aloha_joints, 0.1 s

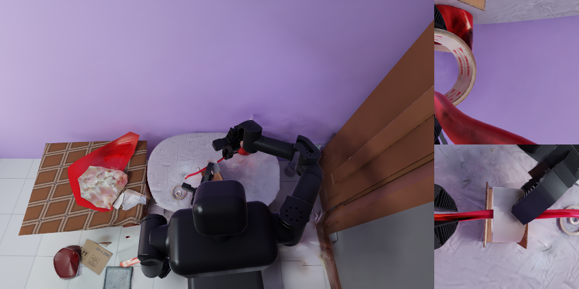R joints -74 -37 86 -98 -7 33 72, 449 -74 220, -12 25 -96, 92 40 -1, 10. L joints 12 15 -40 -100 96 -19 -11, 426 2 183, 93 -37 -3, 4 3 100, 94. Camera -100 12 1440, 46 -3 -89, -10 -99 -2
[0.203, 0.255, -0.692, -1.746, 1.677, -0.329, -0.184, 1.00, -1.299, -0.654, 1.504, -1.709, -0.114, 0.572, 1.258, 0.11]

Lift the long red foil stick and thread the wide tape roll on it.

[0.274, 0.274, -0.713, -1.788, 1.651, -0.352, -0.204, 1.00, -1.299, -0.654, 1.504, -1.709, -0.114, 0.572, 1.258, 0.00]
